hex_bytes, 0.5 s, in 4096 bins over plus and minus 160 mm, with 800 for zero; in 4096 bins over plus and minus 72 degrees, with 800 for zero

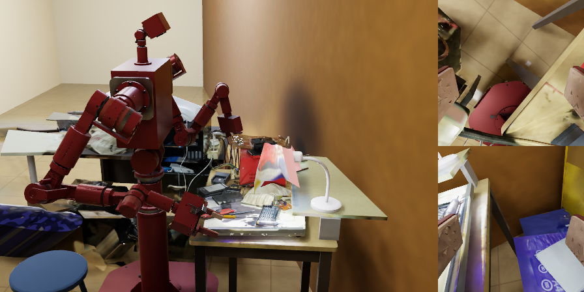R -8 779 1365, 92 37 -10, -22 28 -93, 74. L 78 782 2184, 24 97 -4, 53 -16 -83, 74. Camera 890, 0 34 94, 100 0 0

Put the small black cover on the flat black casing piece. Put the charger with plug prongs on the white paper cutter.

7195D59B289E69B6033E96798096BC8728337B48F3
